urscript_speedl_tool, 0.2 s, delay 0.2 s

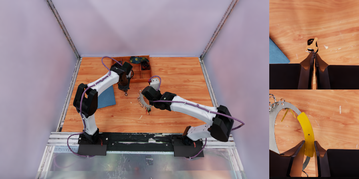R 110 802 402, -5 71 70, 99 -7 15, 18. L -75 851 493, 13 96 26, 98 -9 -18, 3. Camera 944, -1 86 51, 100 1 0

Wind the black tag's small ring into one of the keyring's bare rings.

speedl(in_tool([0.000, 0.000, 0.000, 0.00, 0.00, 0.00]), a=5) # right
rq_move(255) # right
speedl(in_tool([-0.013, 0.054, -0.060, -0.19, 0.60, 0.20]), a=5) # left
rq_move(255) # left
